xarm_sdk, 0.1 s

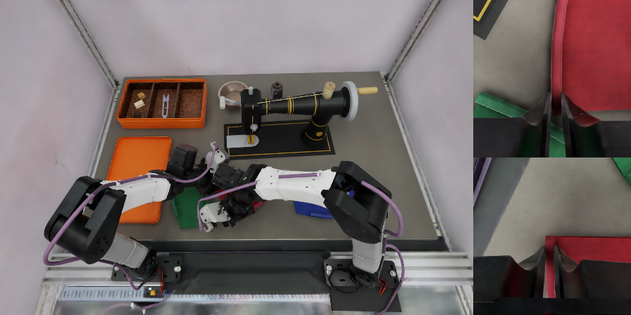R 154 44 21, -21 33 -92, 84 55 1, 10. L 264 110 22, 33 -67 -67, -82 -55 14, 11. Camera -100 10 858, 49 4 -87, 2 -100 -4
right.set_servo_cartesian([153.8, 44.4, 21.2, 179.6, -23.1, 123.4])
right.set_gripper_position(93)
left.set_servo_cartesian([264.0, 110.0, 22.4, 168.0, -46.9, -47.0])
left.set_gripper_position(104)

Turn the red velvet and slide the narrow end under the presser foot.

right.set_servo_cartesian([143.7, 3.0, 26.9, 179.6, -21.8, 143.2])
right.set_gripper_position(0)
left.set_servo_cartesian([245.0, 104.8, 32.0, 164.1, -48.8, -22.7])
left.set_gripper_position(2)
